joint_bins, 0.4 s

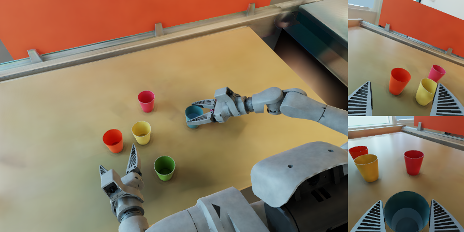R joints -70 -65 -20 -122 48 -28 19, 509 -73 78, 50 69 -53, 81 -58 1, 90. L joints 140 -18 -9 -166 -16 31 -11, 357 263 169, 93 1 -37, 13 -94 31, 119. Camera -57 209 903, 56 -20 -80, -34 -94 0

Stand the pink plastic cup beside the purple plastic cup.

129 128 128 127 129 126 128 255 128 128 128 128 128 128 128 253
